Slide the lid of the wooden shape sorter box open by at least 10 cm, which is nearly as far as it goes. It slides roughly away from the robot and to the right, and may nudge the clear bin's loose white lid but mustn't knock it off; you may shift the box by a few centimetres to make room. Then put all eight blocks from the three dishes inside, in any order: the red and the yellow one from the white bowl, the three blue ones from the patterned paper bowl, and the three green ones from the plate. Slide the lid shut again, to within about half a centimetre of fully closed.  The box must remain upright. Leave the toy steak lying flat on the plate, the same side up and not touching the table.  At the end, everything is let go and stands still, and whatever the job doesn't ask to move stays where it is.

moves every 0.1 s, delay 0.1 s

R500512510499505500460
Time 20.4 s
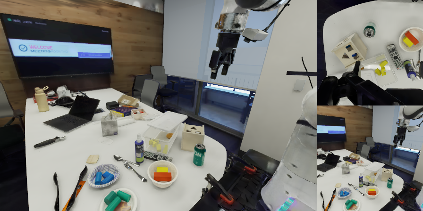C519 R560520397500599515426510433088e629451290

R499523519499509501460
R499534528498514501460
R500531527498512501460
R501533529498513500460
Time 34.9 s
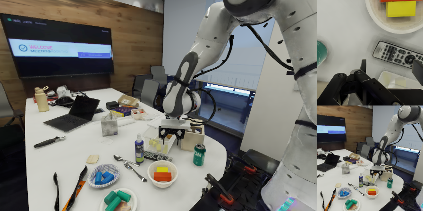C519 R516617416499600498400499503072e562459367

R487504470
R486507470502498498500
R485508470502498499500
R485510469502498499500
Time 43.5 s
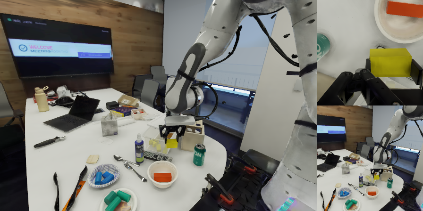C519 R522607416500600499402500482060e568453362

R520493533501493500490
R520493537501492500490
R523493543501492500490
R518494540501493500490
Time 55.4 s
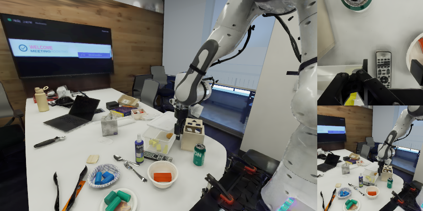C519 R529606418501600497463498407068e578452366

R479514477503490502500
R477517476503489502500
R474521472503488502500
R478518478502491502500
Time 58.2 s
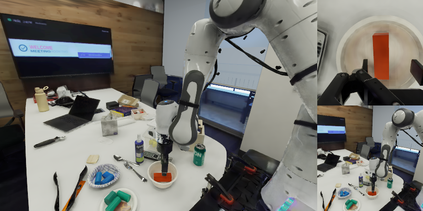C519 R508632388502600499499499400068e552468368

R495507503
R496506502
R498503501
hold
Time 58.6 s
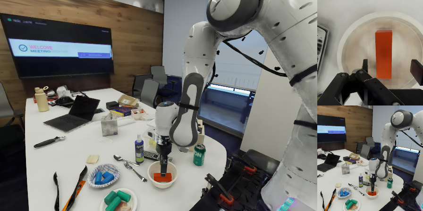C519 R507634388501600500499500400068e551469368

hold
hold
hold
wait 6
R501504500500497500480
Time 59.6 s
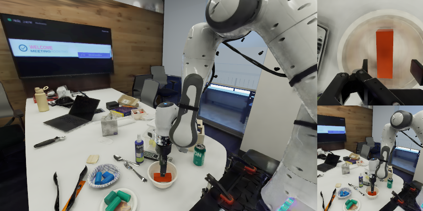C519 R507634388500600500499500400068e551470369

R500509500500494500480
R500516501500495500483
R499521502500496500493
R498521502500497500500
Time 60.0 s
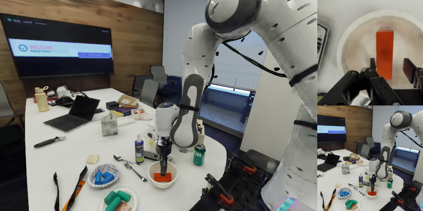C519 R507635388500600500502500400048e550471369

R498522502
R498520501
R498518501
R498517501
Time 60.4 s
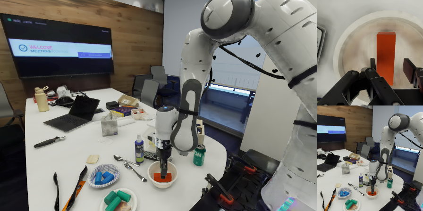C519 R507640388501600500502500400047e548474370

R499517502
R499517502
R499517502
R498514501
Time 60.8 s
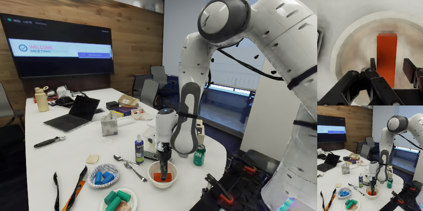C519 R508642388501600500503500400047e546476370

R498512501
R498509501
R498508502
R498507502
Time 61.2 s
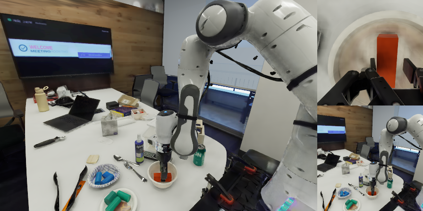C519 R507643388501600500503500400047e546478370

R499507502
R499507501
R499505501
R499503500
hold
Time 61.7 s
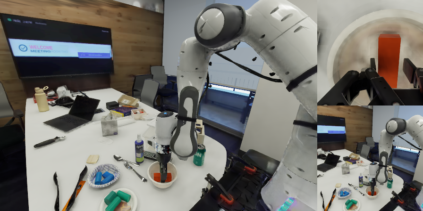C519 R507645388500600500504500400047e545479371

hold
hold
hold
hold
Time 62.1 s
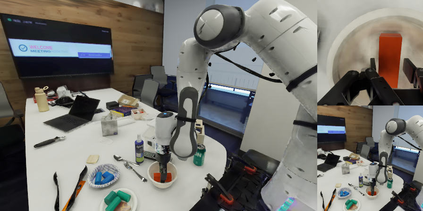C519 R507645388500600500504500400047e545479371

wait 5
R501498500499500500460
R501498500499500500460
R501498500499500500460
R501499500499500500466
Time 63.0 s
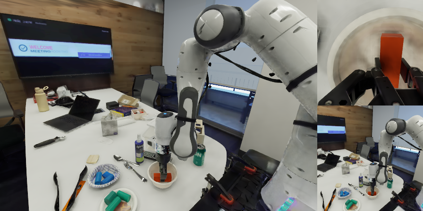C519 R507645388500600500504500400032e545479371

R501499500499501500468
R501499500499501500468
R501499500499501500468
hold
